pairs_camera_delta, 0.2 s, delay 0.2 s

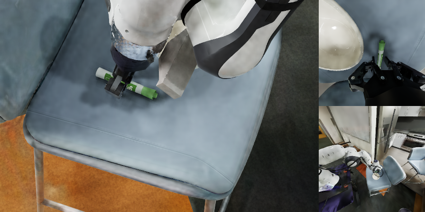R -67 -47 935, -20 37 91, -42 81 -42, 43. Camera 823, 0 -46 -89

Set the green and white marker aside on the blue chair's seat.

position x=-1 y=+2 z=+0 rotation rx=+0.5 ry=-0.2 rz=-0.3 grip=-43
